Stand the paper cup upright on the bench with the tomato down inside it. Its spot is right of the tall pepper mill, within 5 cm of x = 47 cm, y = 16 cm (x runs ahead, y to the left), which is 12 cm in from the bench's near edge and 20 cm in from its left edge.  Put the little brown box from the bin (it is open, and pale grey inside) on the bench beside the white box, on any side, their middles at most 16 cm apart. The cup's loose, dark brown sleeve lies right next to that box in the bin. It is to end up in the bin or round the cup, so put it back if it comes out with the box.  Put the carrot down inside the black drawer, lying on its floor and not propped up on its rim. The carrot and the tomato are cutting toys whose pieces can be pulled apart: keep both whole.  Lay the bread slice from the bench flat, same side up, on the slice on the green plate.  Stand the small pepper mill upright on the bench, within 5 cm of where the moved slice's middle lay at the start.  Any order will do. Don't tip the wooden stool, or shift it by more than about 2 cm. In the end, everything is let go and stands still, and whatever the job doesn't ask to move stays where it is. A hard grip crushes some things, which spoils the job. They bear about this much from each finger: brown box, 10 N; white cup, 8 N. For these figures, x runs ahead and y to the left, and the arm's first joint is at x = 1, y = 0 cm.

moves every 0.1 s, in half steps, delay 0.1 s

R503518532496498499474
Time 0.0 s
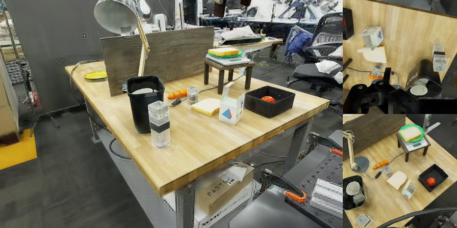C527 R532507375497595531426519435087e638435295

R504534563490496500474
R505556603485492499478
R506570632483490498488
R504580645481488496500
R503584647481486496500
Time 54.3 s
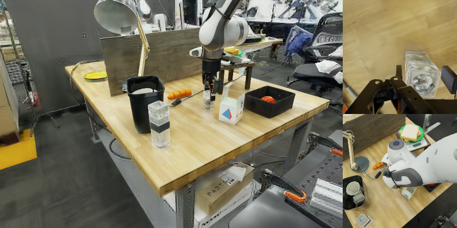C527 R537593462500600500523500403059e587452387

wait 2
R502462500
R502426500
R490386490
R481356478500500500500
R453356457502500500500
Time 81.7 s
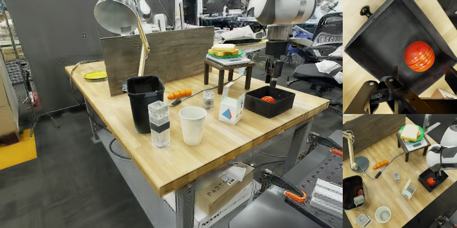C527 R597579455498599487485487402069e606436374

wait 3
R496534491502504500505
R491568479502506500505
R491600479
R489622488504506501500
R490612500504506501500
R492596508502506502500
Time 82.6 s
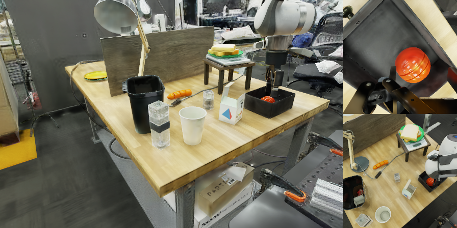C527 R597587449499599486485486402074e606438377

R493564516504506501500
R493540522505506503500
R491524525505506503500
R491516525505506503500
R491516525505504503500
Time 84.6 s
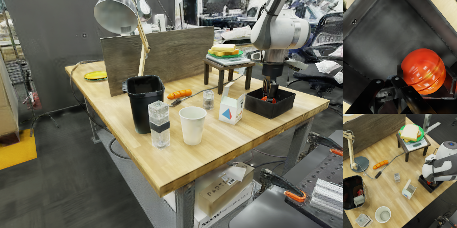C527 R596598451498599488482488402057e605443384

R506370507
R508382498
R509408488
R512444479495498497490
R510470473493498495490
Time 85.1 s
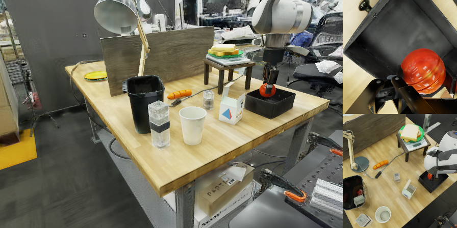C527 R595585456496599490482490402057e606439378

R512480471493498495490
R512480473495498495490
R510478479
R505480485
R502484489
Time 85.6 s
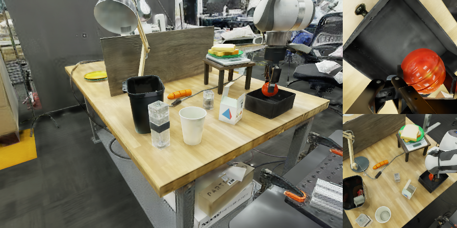C527 R597583454497599488483488402057e606437376

R499490494
hold
R498504500
R497506503
R499506504
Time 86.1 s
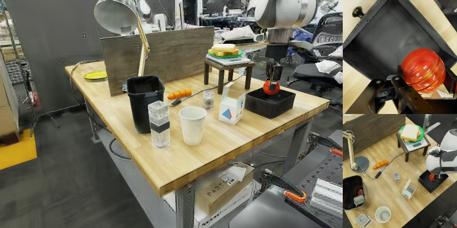C527 R597581452498599488482488402057e606436374

R499504506
R499504506
R499504506
R499504506
R499504506
R499504506
R499504506
R499504506
R499504506
R499504504
R500502502
R500502502
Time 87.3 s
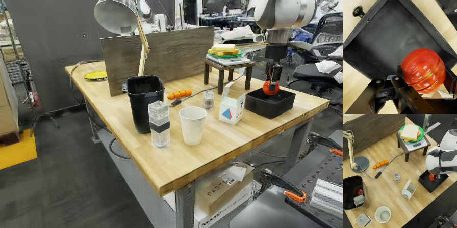C527 R597581452498599488482488402057e606436374

hold
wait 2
R493464495500496500490
R483430489502494502490
R468392477502488502490
R454364461502486502490
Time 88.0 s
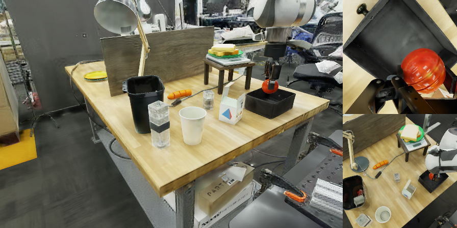C527 R596580454498599489483488402057e606436374

R428374436502480502490
R409398414504476501490
R393438393504474499490
R387468384504474499490
R390486386504476499490
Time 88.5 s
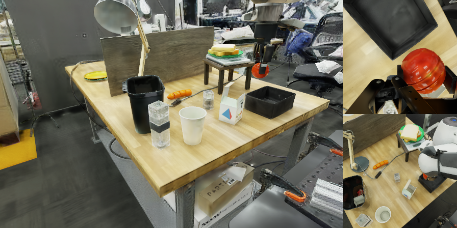C527 R579561446498600492497492400057e605428358

R392492394506476499490
R394494403508478500490
R393494408510478500490
R396496411510478500490
R398498413510478500490
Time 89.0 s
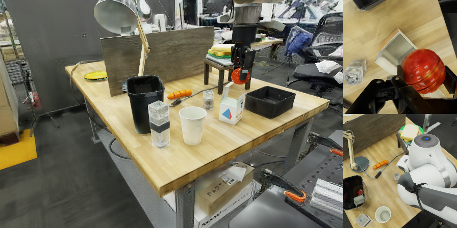C527 R555561429500600493513493401057e602426350

R406502419510482500490
R411504424508486500490
R414508429508490500490
R415512433506492501490
R413518436506492501490
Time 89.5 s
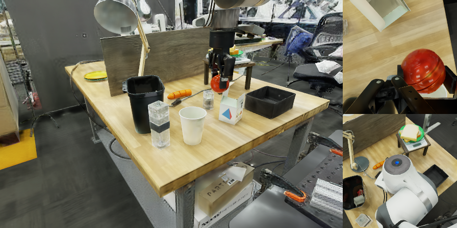C527 R535562414500600496524496403057e598426347

R412524436506490501490
R406526439504490501490
R402528440504490501490
R428520463502494502490
R457514483
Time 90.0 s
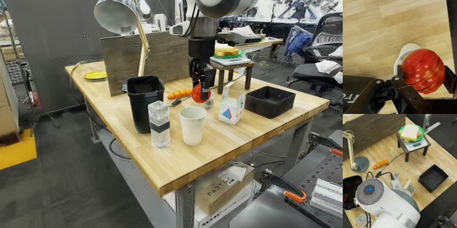C527 R518565401501600499531499405057e593427347

R482508500
R494504508
R497502507
R499500504
hold
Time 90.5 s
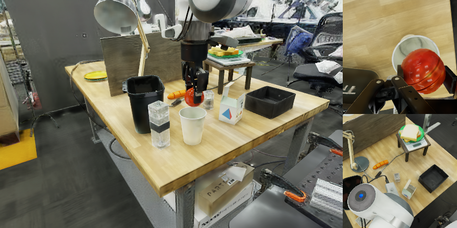C527 R514567399500600499532499405057e591428349

hold
hold
hold
hold
R497520497
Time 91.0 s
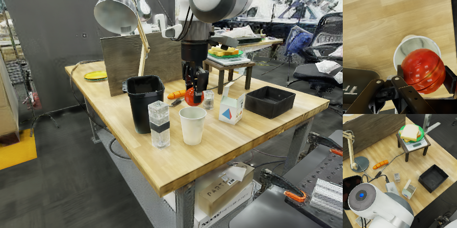C527 R514567400500600500531500405057e591428350

R495540497
R496550499
R497554497
R500550498
R500544500
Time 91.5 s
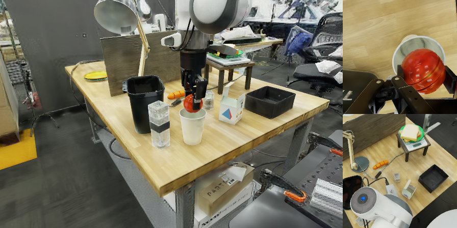C527 R513573399500600500532500405057e588430353

R501528504
R501516506
R501506506
R501500506
R501498504502500498514
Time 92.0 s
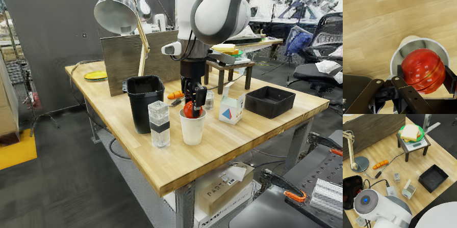C527 R513578399500600499531499405057e586432357

R501498504502500498511
R502500502500500498511
R502500500
hold
hold
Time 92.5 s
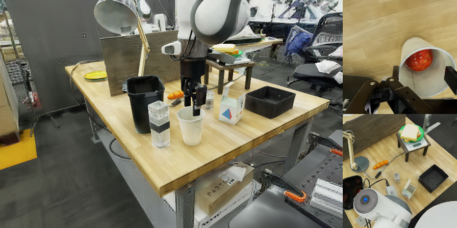C527 R513578400500600500531500405068e586432357

hold
hold
hold
hold
hold
hold
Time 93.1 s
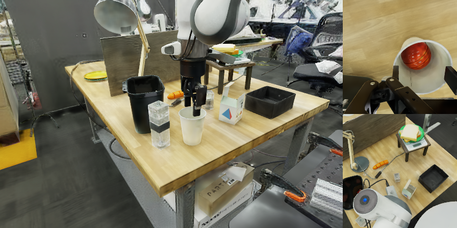C527 R513578400500600500531500405068e586432357

hold
hold
hold
R498466500
R496432501
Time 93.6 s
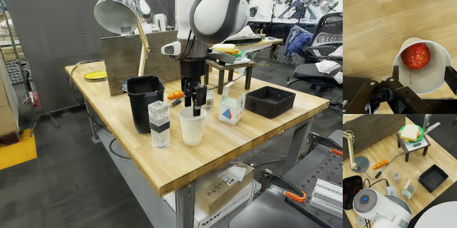C527 R513578400501600499531499405068e586432356

R473406518502496502460
R455390535504492501460
R434398554504490501460
R419414566502488500471
R404440575500488500481
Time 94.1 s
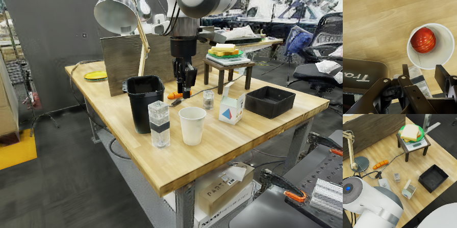C527 R505563405500600500532500405038e587431354

R394464582500488500491
R387490587500488498500
R382508593500490498500
R389526591500490498500
R397536589500492498500
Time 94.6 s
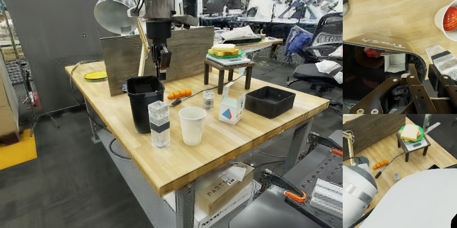C527 R487554418499600499537500407024e580437362

R420556574502494498500
R440570559502494498500
R464558541
R482536529
R491512523506496499500
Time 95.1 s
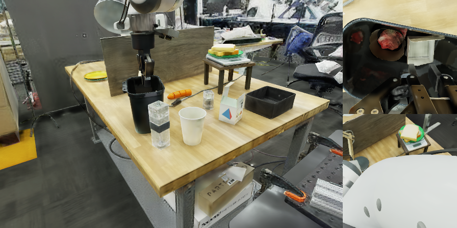C527 R475564426500600497539498408024e570449373

R496496519506498499500
R502492516506498499500
R504494516506498499500
R505498511
R506500507
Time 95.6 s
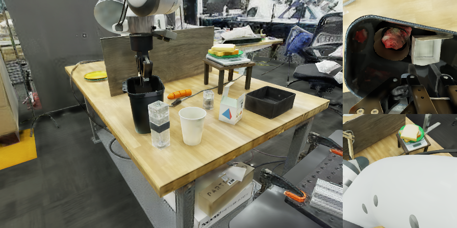C527 R473564428500600499540499408024e569451374

R502502502
R502500500
hold
hold
R499534496
R497568495500502500500
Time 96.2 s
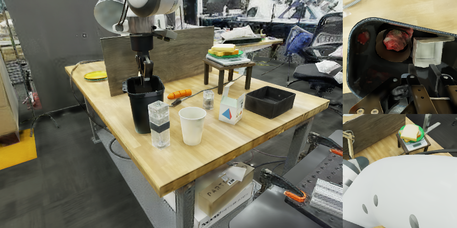C527 R474564429500600500540499408024e569452374

R497598495
R491616496500506502500
R489612498501508504500
R488602501503508505500
R487576505503506505500
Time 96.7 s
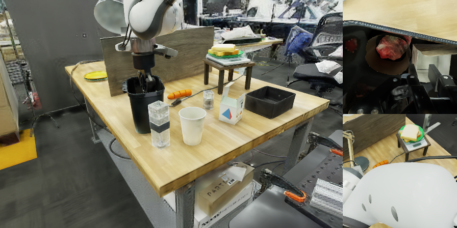C527 R475581428503600499540498408024e565457377

R487556505503506505500
R487530505503504505500
R485514507503504505500
R483504508503504505500
R483502508501504506500
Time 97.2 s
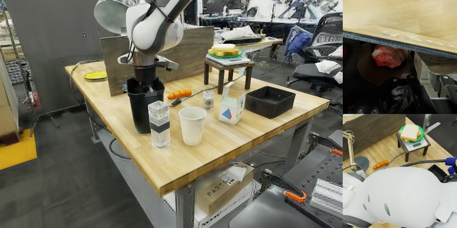C527 R475589427503600499540498408024e563462378

R485504506501506506477
R487504505501504504477
R488506503501504504481
R492506502501502504491
R494504499
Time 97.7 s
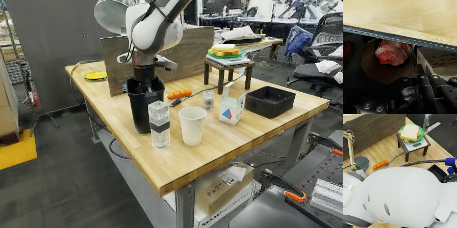C527 R474589428501600500539499408001e563462379

R498504498
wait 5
R498480498
R495460497
R493434497
R495412497
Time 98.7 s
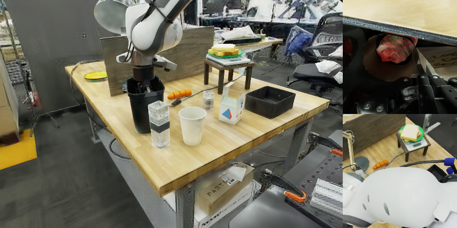C527 R472588428499600500538500408001e563462378

R505380497
R515356494497502495498
R521340491500502502498
R524334488506502509498
R535336482504500507498
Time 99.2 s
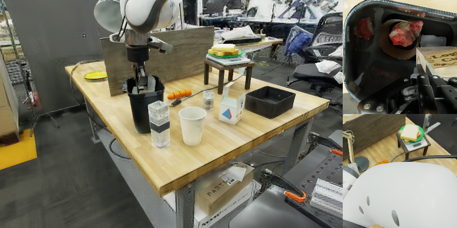C527 R468570430495600504538506408001e566455375

R545342471
R564352459
R582362446495498495498
R577404450492498494498
R564440459492496494498
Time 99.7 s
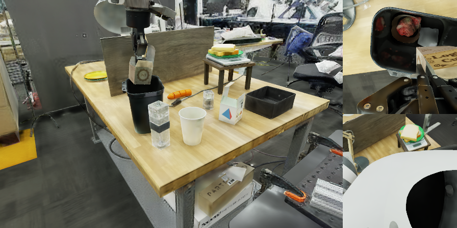C527 R470544429490599508535511407001e575442367

R550472468492494494498
R539488475492494494498
R532492478493494495498
R529488481493494495498
R525484484495494497498
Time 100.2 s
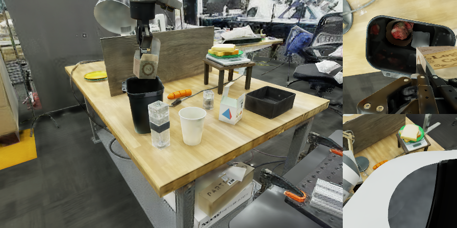C527 R475540426492599507535509407001e578438363

R518484488
R510488491
R505496495
hold
R498504502
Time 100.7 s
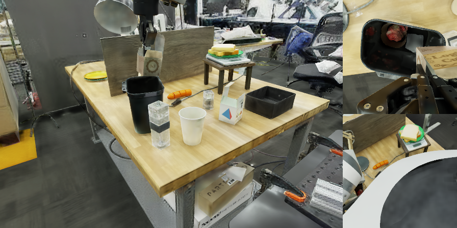C527 R478538424493600505538507408001e580436361

R497504503
R495502505
R493502504
R493502504
R493502504
R493502504
R493502504
R493502504
R493502504
R493502504
R495502503
R495502503
R496500501
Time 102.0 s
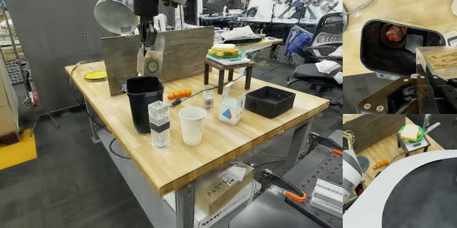C527 R478538424493600505538507408001e580436362

hold
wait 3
R533506511499504496498
R567512522500510490498
R608522535498516484498
R640526540499520480498
